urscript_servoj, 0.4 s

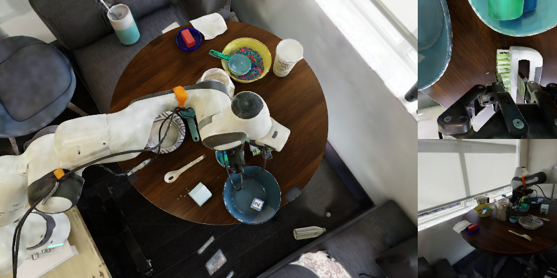R joints 7 47 -31 -64 17 121 -1, 799 -193 34, 22 -15 -96, 31 95 -8, 27. Camera 504 -317 968, 16 25 -96, 84 -54 0
servoj([0.1203, 0.8209, -0.5381, -1.1101, 0.3049, 2.1119, -0.0160])
rq_move(177)

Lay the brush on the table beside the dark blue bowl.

servoj([0.1225, 0.8163, -0.5386, -1.1183, 0.3035, 2.1157, -0.0161])
rq_move(132)
